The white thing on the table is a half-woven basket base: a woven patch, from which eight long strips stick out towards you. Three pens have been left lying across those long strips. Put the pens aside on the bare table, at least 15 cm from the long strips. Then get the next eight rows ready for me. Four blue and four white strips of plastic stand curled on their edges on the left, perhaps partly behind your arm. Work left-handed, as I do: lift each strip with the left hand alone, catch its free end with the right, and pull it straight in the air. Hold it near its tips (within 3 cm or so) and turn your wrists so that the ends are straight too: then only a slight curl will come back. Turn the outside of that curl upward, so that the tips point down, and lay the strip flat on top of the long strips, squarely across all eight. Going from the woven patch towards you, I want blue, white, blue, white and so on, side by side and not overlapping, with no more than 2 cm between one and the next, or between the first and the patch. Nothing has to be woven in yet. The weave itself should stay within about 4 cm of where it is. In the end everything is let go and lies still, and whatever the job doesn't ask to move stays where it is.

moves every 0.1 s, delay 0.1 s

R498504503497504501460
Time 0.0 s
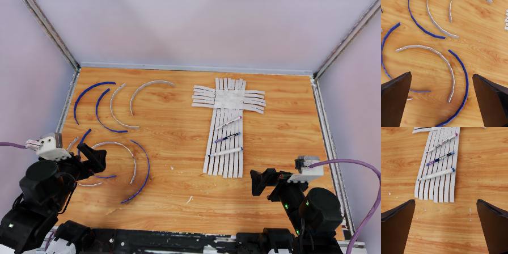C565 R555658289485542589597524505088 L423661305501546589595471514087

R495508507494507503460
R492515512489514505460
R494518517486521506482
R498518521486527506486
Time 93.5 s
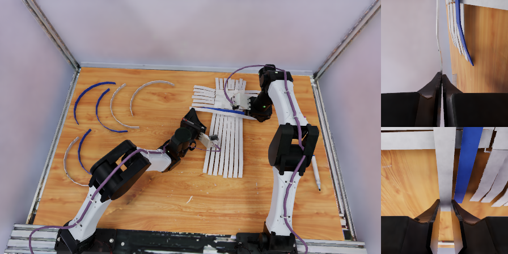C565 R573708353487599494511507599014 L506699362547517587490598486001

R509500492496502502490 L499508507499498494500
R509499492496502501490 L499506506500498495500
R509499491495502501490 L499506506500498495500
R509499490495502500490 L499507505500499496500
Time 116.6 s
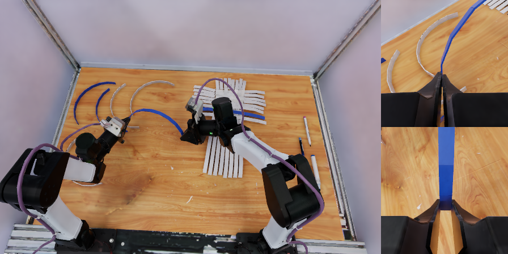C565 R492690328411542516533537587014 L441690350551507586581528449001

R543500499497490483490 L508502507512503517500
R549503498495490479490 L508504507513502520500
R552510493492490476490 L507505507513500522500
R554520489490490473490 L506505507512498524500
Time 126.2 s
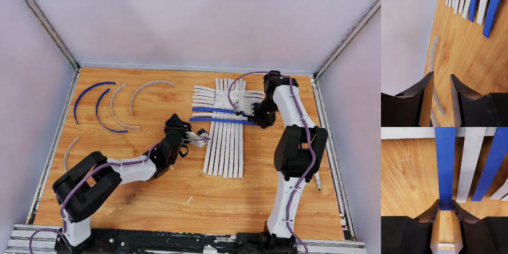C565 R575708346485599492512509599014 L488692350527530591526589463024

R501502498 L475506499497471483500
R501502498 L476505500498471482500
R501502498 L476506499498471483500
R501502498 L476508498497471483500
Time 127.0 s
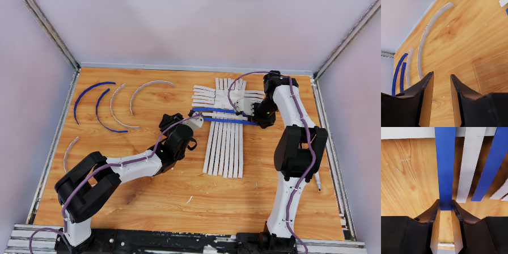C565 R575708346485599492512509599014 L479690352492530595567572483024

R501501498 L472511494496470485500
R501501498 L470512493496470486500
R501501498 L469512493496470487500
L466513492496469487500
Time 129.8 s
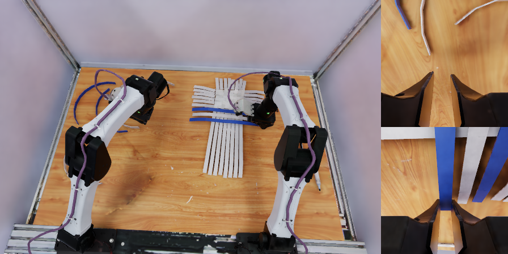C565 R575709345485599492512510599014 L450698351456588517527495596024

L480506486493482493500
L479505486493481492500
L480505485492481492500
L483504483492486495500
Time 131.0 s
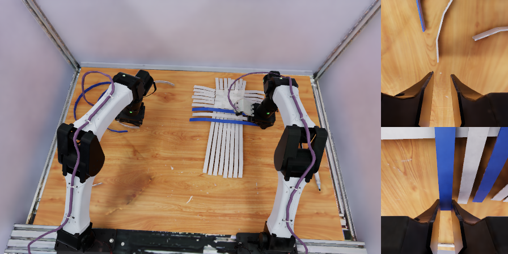C565 R575709345485598492512510599014 L445702348466594500503501600024

L496494498
L498494501
L500495502
L501497502
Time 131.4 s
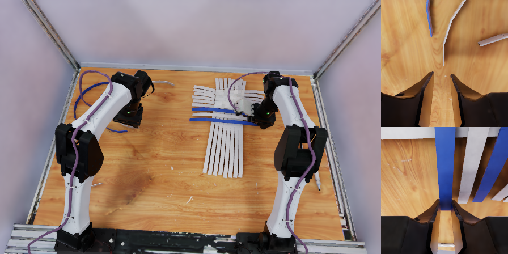C565 R575709345485598492512510599014 L443700347466594498501502600024

L501499502
L501500502
L501500502
L501500502
L501500502
L501500502
L501500502
L501500502
L501500502
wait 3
R500500501500500500514 L500502502501501500506
R500500501500500500507 L500503502501501500506
R500497501500500500506 L496510501501501500505
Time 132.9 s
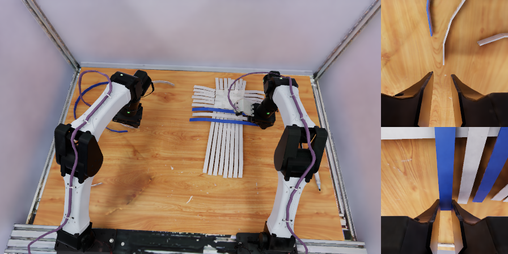C565 R575709345485599492512510599023 L443700347466594499501501600029

R499494501 L494516500
R500491501 L491520498
R500490503 L491518499
R500489505 L491514500
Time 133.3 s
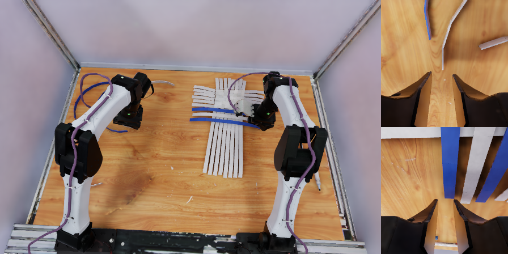C565 R575709344485598489512513599021 L442705347466594499501502600029

R500488507503500500500 L493511500
R500488507503500500500 L493511499
R500488507503501500500 L493510499
R500487507504501500500 L493510498
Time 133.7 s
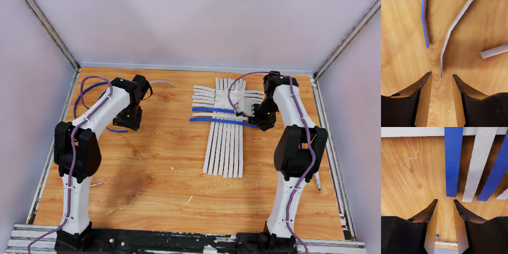C565 R575708344485598489512513598021 L441708347466594499501501600029

R500488508504501500500 L493508498
R500489507504500500500 L494506498
R500489507504500500500 L495503498
R500489507504500500500 L496502497
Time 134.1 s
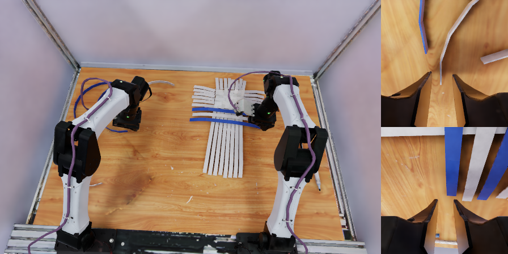C565 R575707344485598489512513598021 L440709348467594500501500600029

R500489507504500500500 L496502496
R500489507504500500500 L496502496
R500489507504500500500 L496501497
R500490507503500500500 L496501499
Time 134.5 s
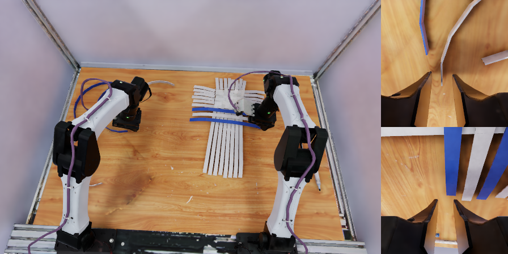C565 R575707344485598489512513598021 L440710347467594500502501600029

R500492504 L497500499
R500494502 L498500499
R499498500
hold
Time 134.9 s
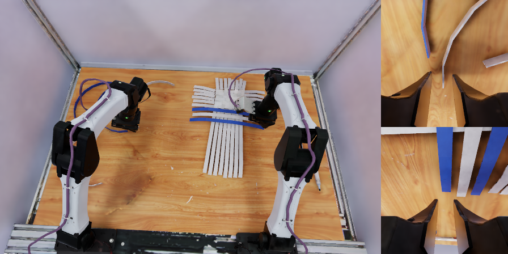C565 R575705346485599491512510599021 L439710347466594500502501600029

hold
hold
hold
R500492500501500501540 L501501500500501500470
R499486500501500501540 L501500500500501500470
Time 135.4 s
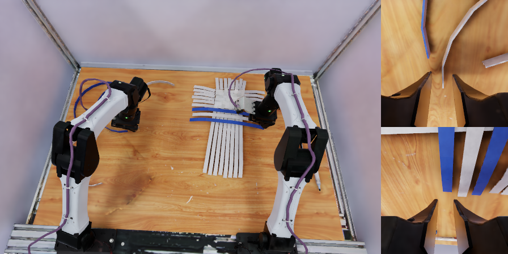C565 R575705345485598491512511599030 L439710347466594500502501600020

R496480499501501502539 L501500500500501500481
R491476499501502504511
R485478496501503507507
R479483493500504510500
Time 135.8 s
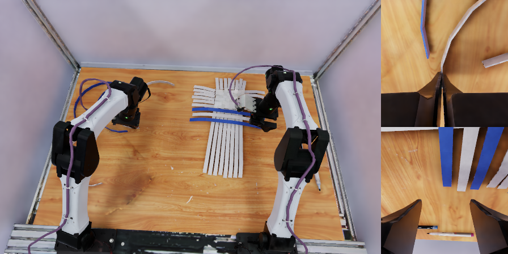C565 R575700346484598492513510599069 L439710347466594500503501600001

R472489490500504513500 L500487500
R467493489500505514500 L500473500
R464498487499505515500 L500458500501502501500
R462501489499505516500 L501446502503505502500
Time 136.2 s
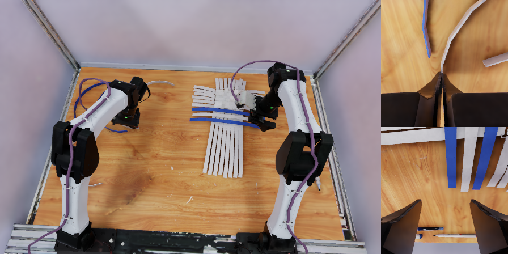C565 R570696343476597494516510598069 L439708347466594500503501600001

R462502492500505516500 L499453500506510505500
R463503493500505517500 L497465498507514508500
R462501493501505517500 L498482497509519511500
R462500493502505517500 L500495499510522512500
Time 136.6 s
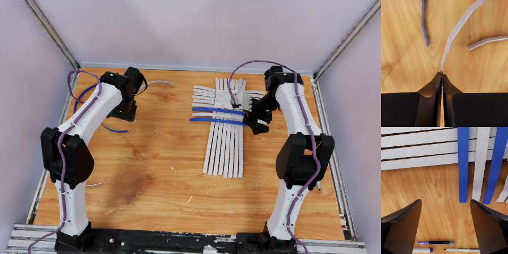C565 R561696340463593495520514597069 L438693347462592511513494599001

R461499493502505517500 L502502505512523512500
R461499494502505517500 L502500512514523512500
R461499496502505517500 L503497517516523512500
R462500495501505517500 L503495518517524512500
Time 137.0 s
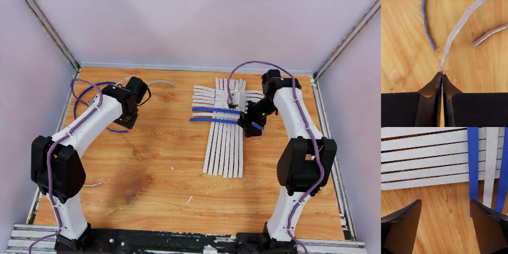C565 R553694337452588497524516596069 L437695344457586526535490593001

R462500495501505517500 L504494519518524512500
R462500494501505518500 L504494519518524511500
R461499495502506518500 L505493521519524511500
R461498495502506518500 L506492522519524511500
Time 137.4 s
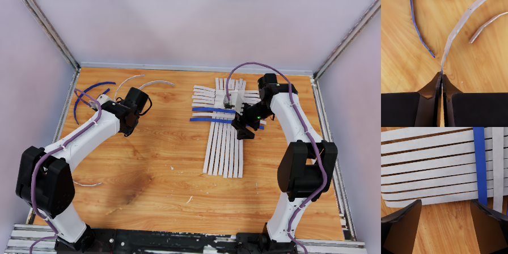C565 R546694335444583500527518595069 L436695344456579543555486582001

R461497496502505518500 L507491522519524511500
R461497497502505518500 L508489523520524511500
R462497496502505518500 L509488522520524510500
R462497495502505518500 L510487522520525510500
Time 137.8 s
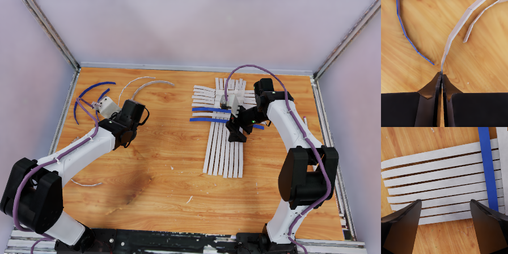C565 R537694333434575504530521593069 L435696344461569561574484566001

R462496495503505519500 L511485523521525510500
R462495497503504519500 L513484523521525509500
R462495497503504519500 L514483523521526508500
R462494498503504519500 L516482522521527507500
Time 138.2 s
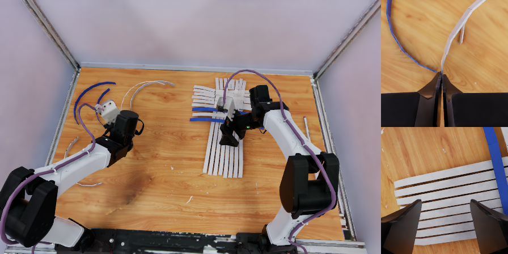C565 R529693330426567509533524591069 L435696345469557576588487546001

R463495496503504519500 L516480522521527507500
R463493496503504519500 L516479522521527507500
R463492497504504519500 L514478522521527507500
R463491498504504519500 L513477520522528506500
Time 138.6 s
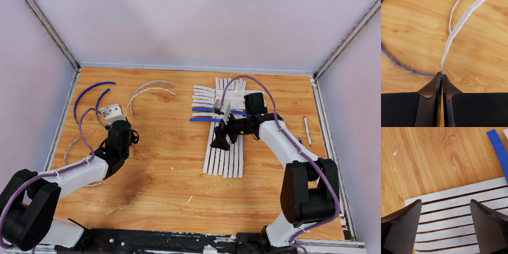C565 R520693327418556514536529589069 L436697346485544588598493520001

R464491498504504518500 L514478518522528506500
R464490498504503518500 L515479517521529507500
R464490498505503518500 L517481516521529508500
R465490498505503518500 L517484514520530508500
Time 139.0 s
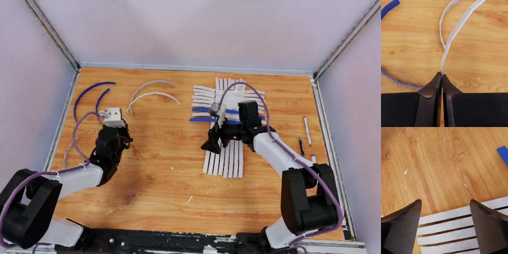C565 R512693326414547519537533587069 L436694347501533594600498500001

R464491500505502516500 L516488511519530509500
R464490502506502515500 L516488509519530509500
R464492505506501512500 L517486508520530509500
R468499505505501509500 L518486506519528508500
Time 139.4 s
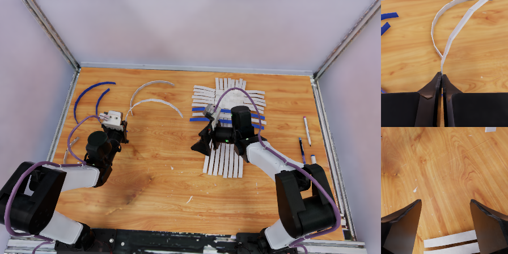C565 R503691325410536523536536586069 L436694349519523595597508478001

R475506506503501506500 L518487505517525506500
R480513506501502504500 L517487504515522505500
R485516506 L515488503513519504500
R486514505 L513491502511516503500
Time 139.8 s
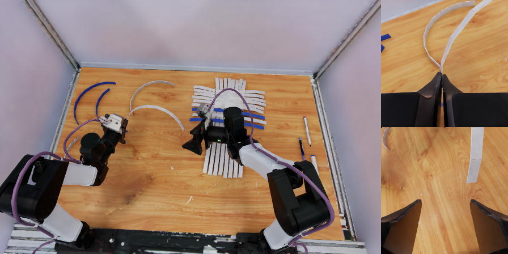C565 R496689326408530524534536587069 L438692350535515592591518462001

R487513505 L512493502510514502500
R487512505 L511495501509513502500
R487511506503500501500 L510496502508513502500
R487510507503500501500 L509496502508512502500
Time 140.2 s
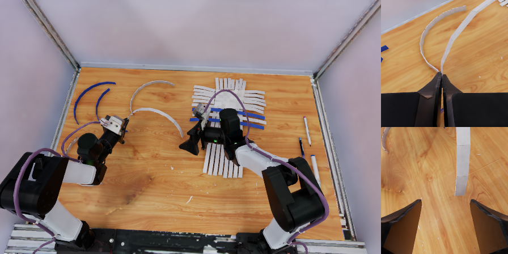C565 R493691326408530524535537586069 L439692350543512589587522455001

R489507507504500501500 L508496502507510501500
R491505508504500501500 L508496502506508500500
R493504507504500501500 L508495503505506500500
R494504507504500501500 L507495503505505499500
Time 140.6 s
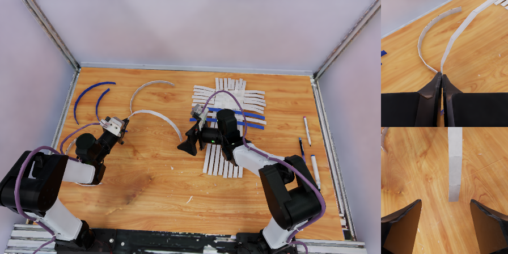C565 R491692326408531524535537586069 L440692349547511587584525452001

R494505506504500501500 L506496503504505499500
R494505506504499501500 L505496503504504499500
R495505505503499501500 L504494504504503499500
R496502504503499501500 L502492505504501499500
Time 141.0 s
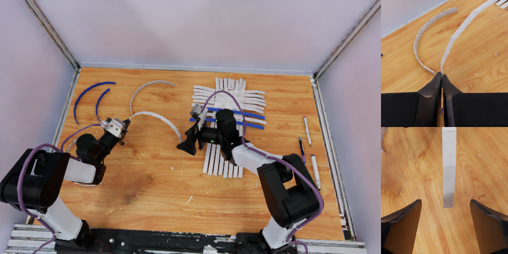C565 R490694327408531524535537586069 L441692349551510586582525449001

R498498503503500501500 L501492505503500499500
R499496502 L500495503
R499497501
hold
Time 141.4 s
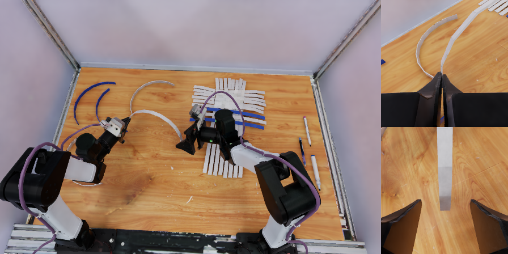C565 R490694328408529525535535587069 L442690350552506585582527449001

hold
hold
hold
R500502498500500500460
R499503497500500500460
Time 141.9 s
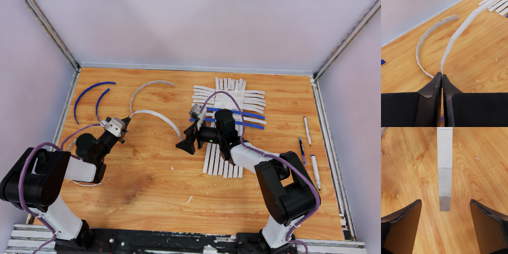C565 R490693328408529525535535587064 L442690350552506585582527449001

R499503497500500500460
R500504497499500500468
R501504497499500500473
R502505498499500500486
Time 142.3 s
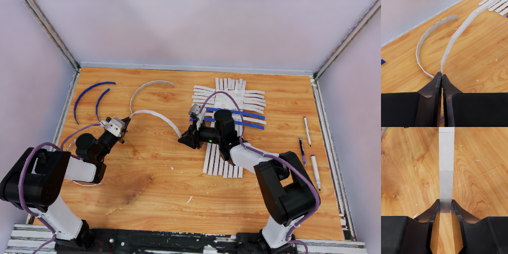C565 R489693328408529526535534587014 L442690350551506586582527449001

R501504497499499500486
R501504497499499500486
R501504497
R501504497
R513504496498497495490 L501501502502501504500
R525504495497494491490 L503501503506501509500
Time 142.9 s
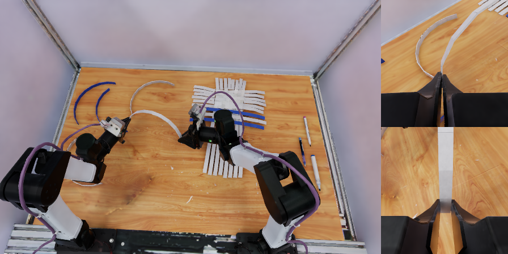C565 R489693328408529526535534587014 L442690350551507585582526449001

R538504494496491484490 L506500505509502514500
R547498496496489481490 L507500507513502519500
R553495497495489477490 L508500508515501522500
R557497492493489475490 L508499507516501524500
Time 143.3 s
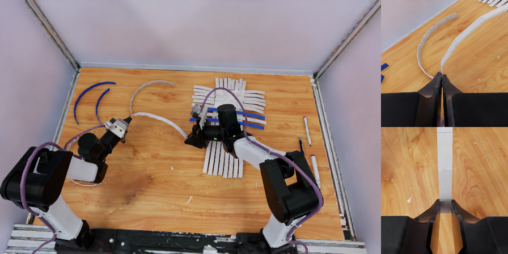C565 R497696328410541518532532589014 L443691350552507585578536449001

R558503486490489472490 L507496507517499526500
R560508481488489470490 L506493508518498527500
R563514479487490468490 L504493509517496527500
R566519477486490467490 L501495509516494528500
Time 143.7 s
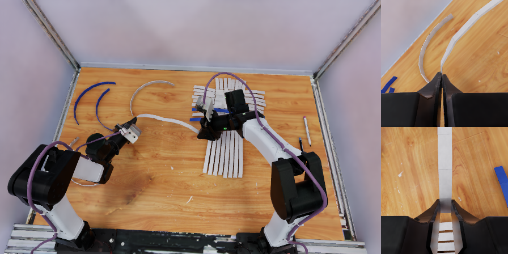C565 R508692331419558509528525593014 L449691350555508583566558451001

R569519476485491465490 L500498508515493528500
R571515478486492464490 L497500509513491529500
R574511480486492463490 L494502509512489529500
R577509480486493462490 L491502510511487530500
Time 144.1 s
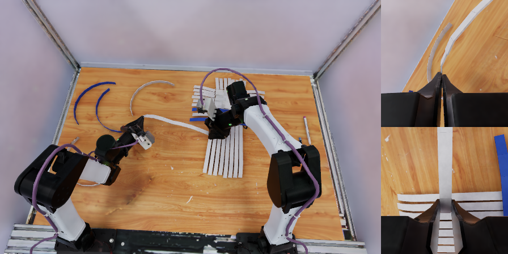C565 R520695331436577498523521595014 L457690349557509582547578459001

R581508479486493460490 L488503510511485531500
R571508477486496467490 L481503511508484524500
R574506476486496465490 L478502511508482524500
R578503477487496463490 L476502512508480526500
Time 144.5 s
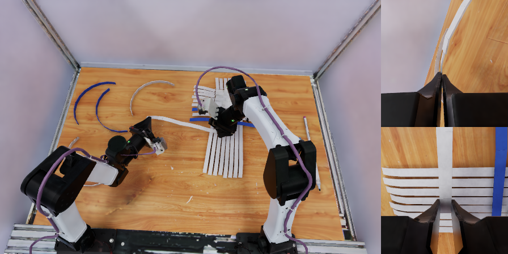C565 R528696332451587494520518596014 L464690348557513581530589465001

R573502477487497466490 L472501513507480522500
R579501476487496463490 L471501513508478524500
R571500475487498468490 L464502513506479518500
R579499477487497463490 L467502512506477522500
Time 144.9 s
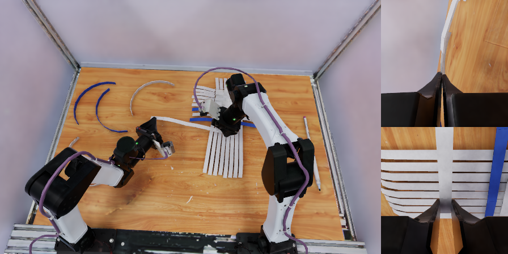C565 R535696333465593492518515597014 L469690347555516582514595472001

R573498476487498467490 L462503513505477518500
R569498476487499469490 L459503514504477515500
R575496476487498465490 L460503513505476518500
R572495476487499467490 L458504513504476516500
